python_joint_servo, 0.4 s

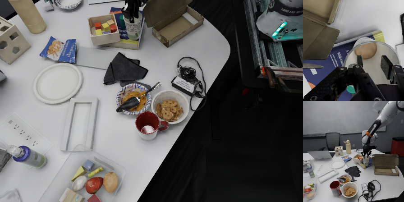R joints -2 34 4 -110 -4 144 25, 618 18 151, -3 0 -100, 38 93 -1, 36. Camera 479 749 785, 3 -45 -89, -100 -9 1
arm.servo_j([-0.040, 0.592, 0.072, -1.921, -0.065, 2.507, 0.437])
arm.gripper.move(0.036)

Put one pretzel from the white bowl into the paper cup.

arm.servo_j([-0.043, 0.609, 0.072, -1.917, -0.073, 2.539, 0.423])
arm.gripper.move(0.054)
